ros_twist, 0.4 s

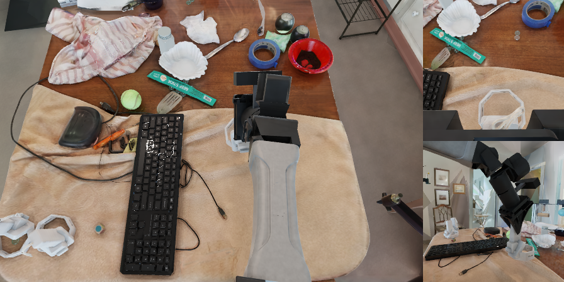R 407 -179 169, 64 -8 -77, -24 -97 -9, 24. Camera 155 -3 767, 38 -14 -91, -35 -94 0

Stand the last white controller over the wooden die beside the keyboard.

twist: {linear: {x: 0.001, y: 0.001, z: -0.002}, angular: {x: 0.00, y: 0.00, z: 0.00}}
gripper: {position: 0.000}
